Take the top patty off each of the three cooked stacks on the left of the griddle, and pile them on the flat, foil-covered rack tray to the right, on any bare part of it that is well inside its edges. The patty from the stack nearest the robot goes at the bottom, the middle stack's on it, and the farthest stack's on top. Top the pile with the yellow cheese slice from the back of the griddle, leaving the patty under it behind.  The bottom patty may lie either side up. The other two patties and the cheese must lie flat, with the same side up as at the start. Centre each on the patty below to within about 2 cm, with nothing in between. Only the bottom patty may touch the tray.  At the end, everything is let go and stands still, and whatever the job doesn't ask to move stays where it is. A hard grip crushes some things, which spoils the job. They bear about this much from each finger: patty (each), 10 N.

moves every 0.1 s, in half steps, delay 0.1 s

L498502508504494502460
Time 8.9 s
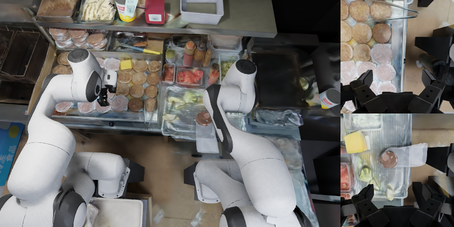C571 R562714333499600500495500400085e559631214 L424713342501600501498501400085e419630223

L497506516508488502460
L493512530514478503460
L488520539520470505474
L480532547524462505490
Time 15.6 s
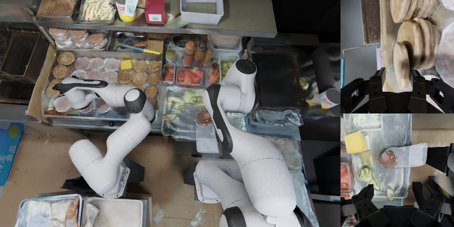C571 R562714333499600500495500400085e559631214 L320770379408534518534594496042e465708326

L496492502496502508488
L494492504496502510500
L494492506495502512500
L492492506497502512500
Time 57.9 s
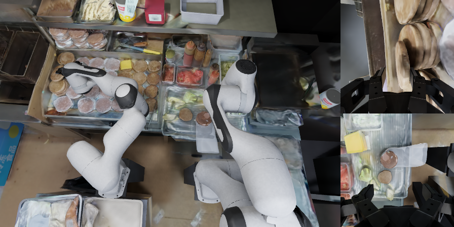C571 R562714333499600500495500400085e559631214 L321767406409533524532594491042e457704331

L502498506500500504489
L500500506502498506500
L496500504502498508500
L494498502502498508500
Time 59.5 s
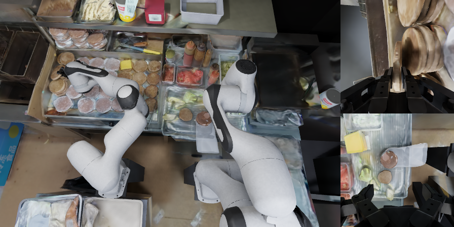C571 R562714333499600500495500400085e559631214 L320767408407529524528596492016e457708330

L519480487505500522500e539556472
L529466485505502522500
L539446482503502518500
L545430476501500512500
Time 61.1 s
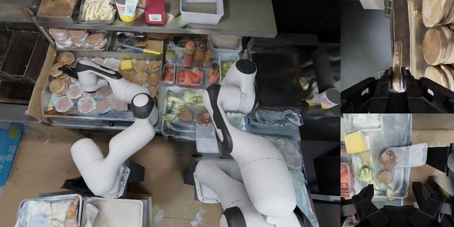C571 R562714333499600500495500400085e559631214 L332751404404514525514599497016e472708321

L500504502
hold
hold
hold
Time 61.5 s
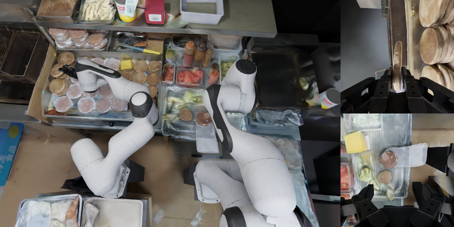C571 R562714333499600500495500400085e559631214 L332752403404517524516599496016e471706321

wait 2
L500498504
L514494507500504502500
L530490509500508504500
L559482513500512504500
L585474514502518506500
L616462512502522508500
L636454507504526508500
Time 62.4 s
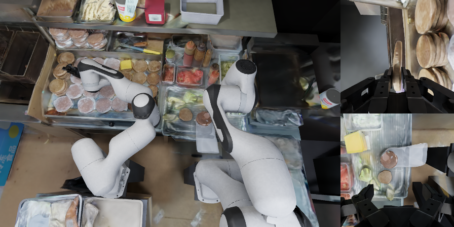C571 R562714333499600500495500400085e559631214 L339752406406517529516598494016e475706318

L654448501504528510500
L664446496506532510500
L669448492506532510500
L667452488508534508500
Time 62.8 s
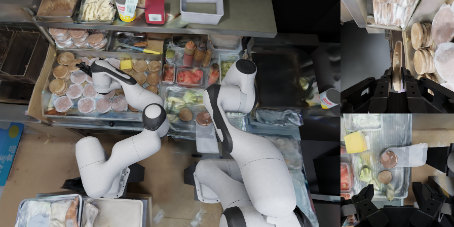C571 R562714333499600500495500400085e559631214 L362747409411516542514599492016e487705304

L665456486508534508500
L663462484510534506500
L663466482510534504500
L663470480508534504500
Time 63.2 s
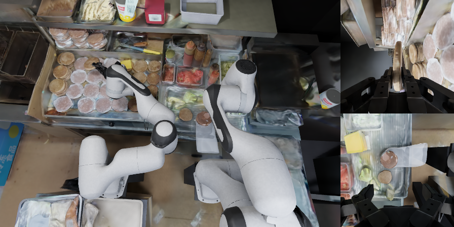C571 R562714333499600500495500400085e559631214 L389743408419514557510599490016e496705286

L663472474508534504500
L662474466508534502500
L662476458508534502500
L659476452508534500500
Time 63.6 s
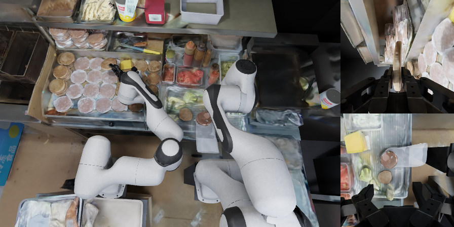C571 R562714333499600500495500400085e559631214 L415742406430514571508599489016e501706267

L657476444508534500500
L655478439508534498500
L655480437508534498500
L653482435506534498500
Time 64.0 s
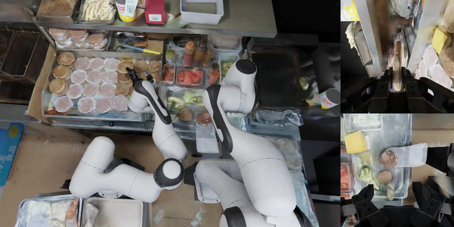C571 R562714333499600500495500400085e559631214 L440741399444513582505599488016e500706247

L651484433506534498500
L649486433506534498500
L648498429504534496500
L646510427504534496500
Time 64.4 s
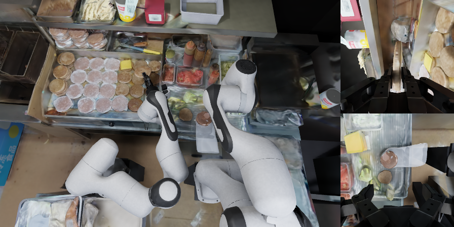C571 R562714333499600500495500400085e559631214 L465741390461512591503599488016e496706229

L640530425502534496500
L634546422502534496500
L630562424500534496500
L630570428500534496500
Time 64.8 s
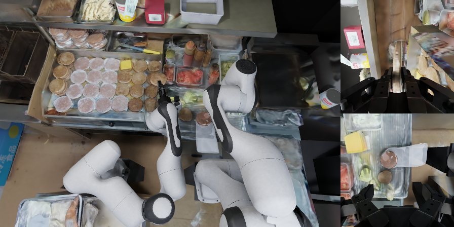C571 R562714333499600500495500400085e559631214 L487746378477514596501599485016e490707216

L631576434502532494500
L631582438502532494500
L623596448500526494500
L616606456500522494500
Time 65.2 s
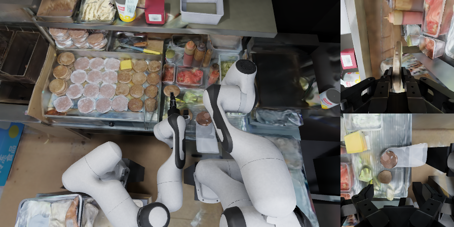C571 R562714333499600500495500400085e559631214 L506759366493519598499598481016e484710208

L602620461496518494500
L592630464496514494500
L574630466494512494500
L560626467492508494500
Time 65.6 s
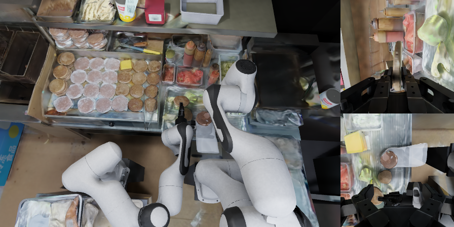C571 R562714333499600500495500400085e559631214 L521778357503525597496597475016e482716207

L545608472492506494500
L535590478494502494500
L525566485496500494500
L520550491498500492500
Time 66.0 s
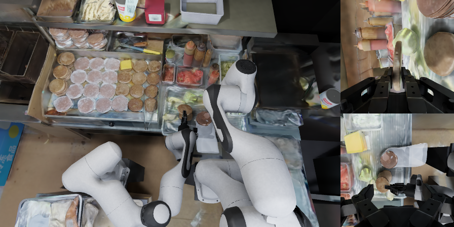C571 R562714333499600500495500400085e559631214 L526795351507531595494595470016e482720207

L514530499500498492500
L510516504502498492500
L508506508502498492500
L508504510502498492500
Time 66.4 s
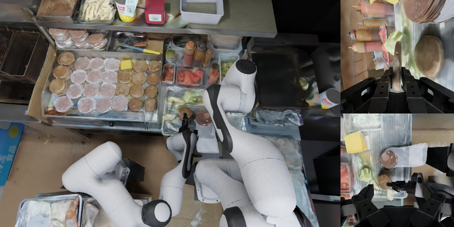C571 R562714333499600500495500400085e559631214 L527800349507533594494594468016e482720208

L508504510502498492500
L510504508502498492500
L508504508504498494500
L506504506
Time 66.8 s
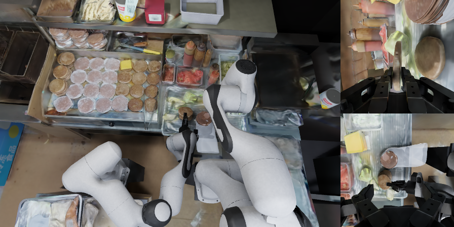C571 R562714333499600500495500400085e559631214 L528800350507532594496595468016e482721208

L504502502
hold
hold
L498496498
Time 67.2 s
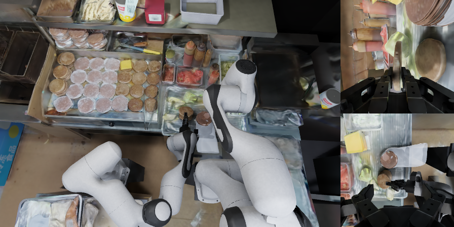C571 R562714333499600500495500400085e559631214 L529801350507531595497595469016e482723209

L498496498
L498496498
L498496498
L498496498
L498498498
L498496498
L498496498
L498496498
L498498498
L498498498
L498498498
L498498498
L498498498
L500524506504500500500
L499550516510500498500
L501566514510502498500
L507574514508504500500
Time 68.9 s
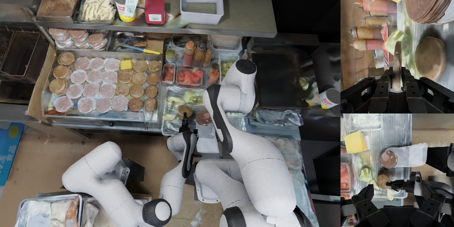C571 R562714333499600500495500400085e559631214 L527802350506529596499596471016e482724209

L513566517506506502500
L513552519
L513528521492504502526
L511512521480502503526
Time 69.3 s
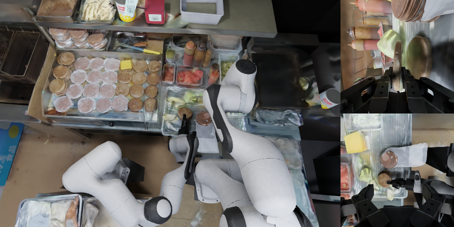C571 R562714333499600500495500400085e559631214 L527809350507526596499596474016e482727211

L509508512470504505526e546450544
L506510504460504504512
L499510488462504504500
L493508476468504504500
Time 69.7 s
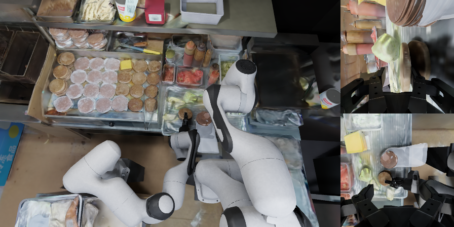C571 R562714333499600500495500400085e559631214 L529811352510537592496593464042e485725214

L490506463480506503500
L488506455488510505500
L488502453494512506500
L488498455496512506500
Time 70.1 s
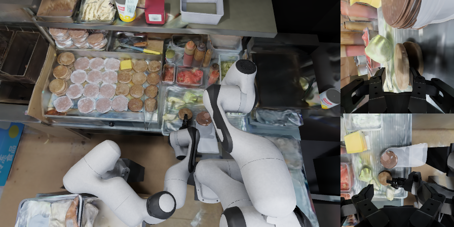C571 R562714333499600500495500400085e559631214 L529811348512546588496589454042e487721215

L488490463500512504500
L487486471502510502500
L489490485502506502500
L492494496
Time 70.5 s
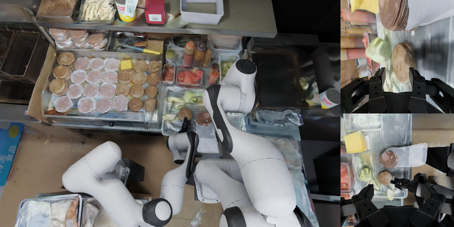C571 R562714333499600500495500400085e559631214 L529809342515546588493589455042e483721209

L496500504
L496502508
L496504508
L496506506
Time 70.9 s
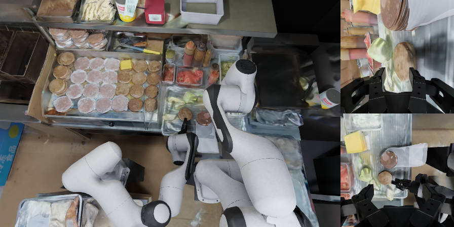C571 R562714333499600500495500400085e559631214 L528808341516545588493589456042e482721208

L498506506
L498506504
L502504504
L504504502
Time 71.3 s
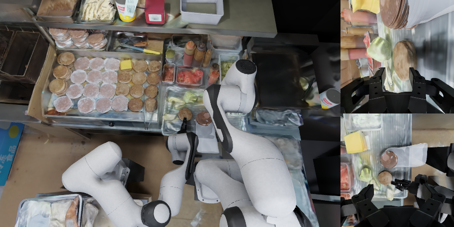C571 R562714333499600500495500400085e559631214 L527808341516546588492589455042e482722208

L504502500
L506502498
L506502496
L506502498
L504502498
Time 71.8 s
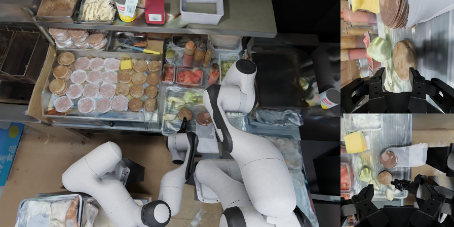C571 R562714333499600500495500400085e559631214 L527809342516546587491589455042e481723208

hold
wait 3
L486482503
L474466507
L451430516
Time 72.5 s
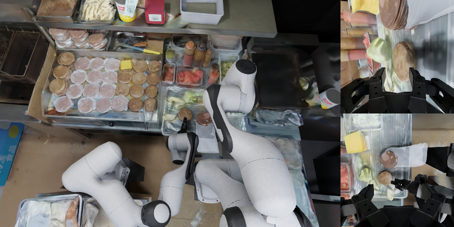C571 R562714333499600500495500400085e559631214 L528808342516546587491589455042e481723208

L433400523
L422366538500494500500
L422346548500488500500e516418499
L423340560498480500500e539364520
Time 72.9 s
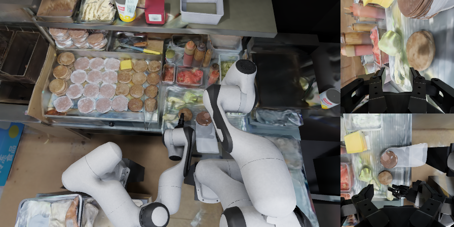C571 R562714333499600500495500400085e559631214 L521795347515546588492589455042e481721207

L423344564494472502500
L407360564488462499500
L395370565486458499500
L375384558484456499500
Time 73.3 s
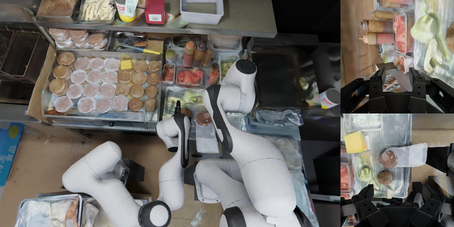C571 R562714333499600500495500400085e559631214 L513770359506541591497591460042e486706211

L365394552482456499500
L354408545482454499500
L348420541482454499500
L340442542482454499500
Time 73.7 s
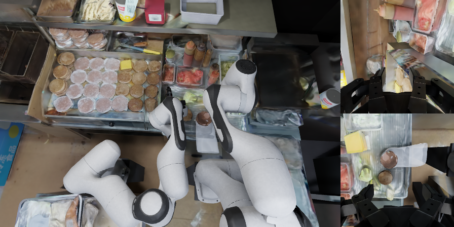C571 R562714333499600500495500400085e559631214 L496749372487540591507592461042e489680221

L334462544482454499500
L331490556482454499500
L331512568482454499500
L338526582484456499500
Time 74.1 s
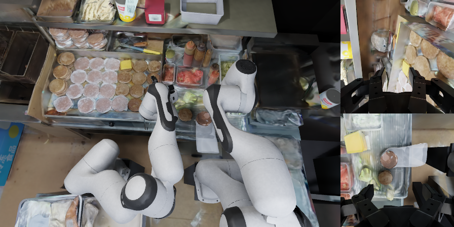C571 R562714333499600500495500400085e559631214 L473738382467542585518591462042e486662234

L349528597486456499500e511470655
L361530607488458499500
L368530612490458498500
L370530612490458498500
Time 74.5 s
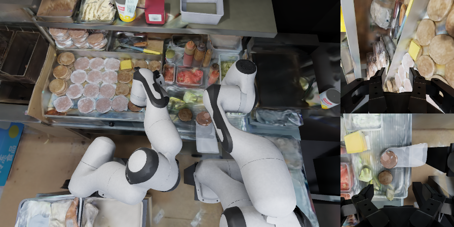C571 R562714333499600500495500400085e559631214 L449738397449543575525590466042e488660254

L373528610490460496500
L371528604490460494500
L367526600490462494500
L360524585490464494500
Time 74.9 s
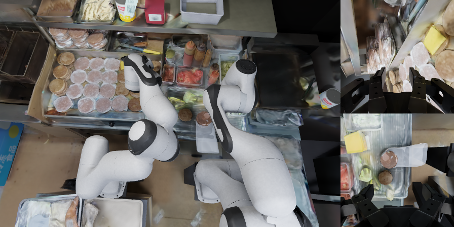C571 R562714333499600500495500400085e559631214 L428740415434541563530591472042e487662278

L354524573492468494500
L345528549492472494500e449518610
L338530528494476494500
L337544512494482498500
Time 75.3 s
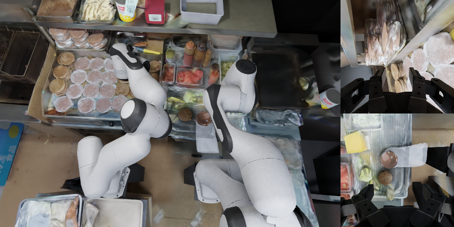C571 R562714333499600500495500400085e559631214 L404742426426543552536590476042e479664298

L337560508496488500500
L340578506498490502500
L339588508500492504500
L341594510502490506500
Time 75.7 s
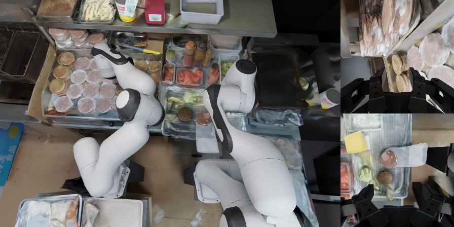C571 R562714333499600500495500400085e559631214 L379748427423544546538590477042e472670311

L341596514504490506500
L355592525506488508500
L366586536508486510500e438632573
L394574543508486510500e439618557
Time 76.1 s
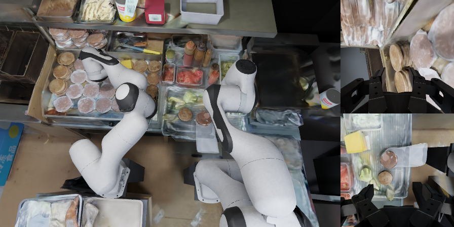C571 R562714333499600500495500400085e559631214 L355760428419541541536591480042e464686324

L416564548506488510500
L438548541504490508500
L452534536504490506500
L469516525504492502500
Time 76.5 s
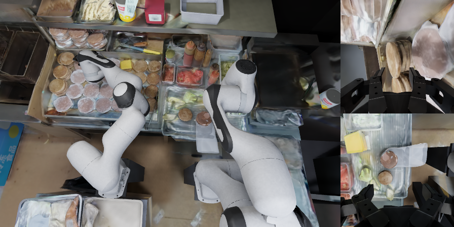C571 R562714333499600500495500400085e559631214 L342770433415536539532593484042e456700331

L481506513504492500500
L488500505504492498500
L490500500504492498500
L490500496502492498500
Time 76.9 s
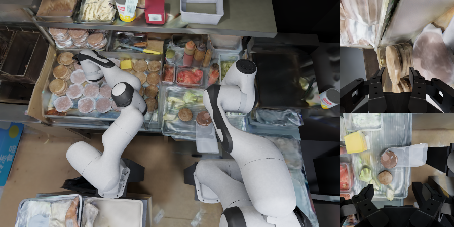C571 R562714333499600500495500400085e559631214 L340771436414534538530594484042e454703332

L490502494502494496500
L490502496
L492502498
L496500498
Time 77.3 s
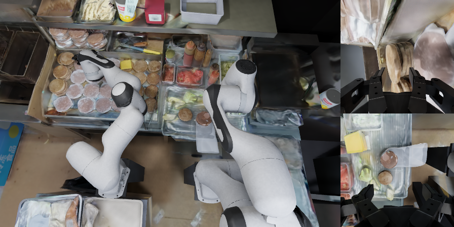C571 R562714333499600500495500400085e559631214 L339771436413534537531594487042e453703332

hold
hold
hold
hold
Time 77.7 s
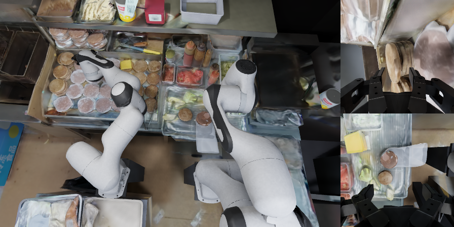C571 R562714333499600500495500400085e559631214 L339772435413534536531594486042e453703333

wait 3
L483500511
L467500522
L459500528
L459502530
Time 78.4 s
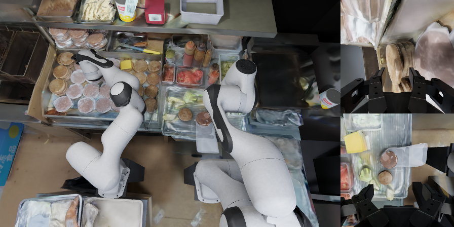C571 R562714333499600500495500400085e559631214 L337771437413534536531594486042e451703333

L467502524
L477502519
L487494511
L494488504
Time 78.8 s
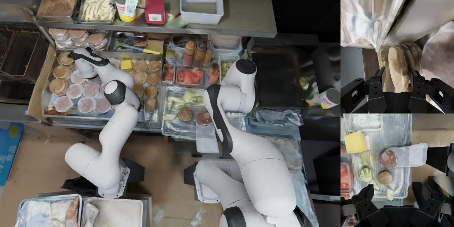C571 R562714333499600500495500400085e559631214 L332771440414535536532594486042e445704335

L494482500
L494476496
L490472496
L488470495
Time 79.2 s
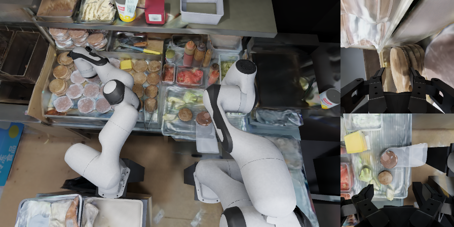C571 R562714333499600500495500400085e559631214 L331770441414535536532594486042e444703336

L482478497502498506488
L474488501504498510488
L468496500503500514489
L464502504505502516500
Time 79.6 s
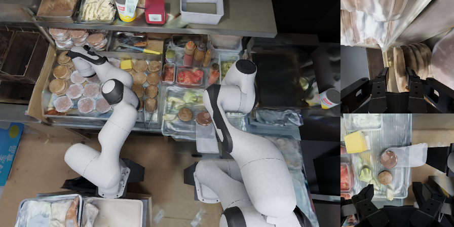C571 R562714333499600500495500400085e559631214 L329767440413534535532594487030e444702336

L464504506507502516500
L468506508507502514500
L479506511507504512487
L487502513506504510487
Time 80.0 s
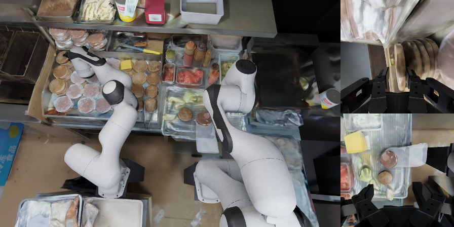C571 R562714333499600500495500400085e559631214 L325768439411531535528595487030e442706336

L493498512506504508487
L493494512506504506500
L494492510506502506500
L494494510506502506500
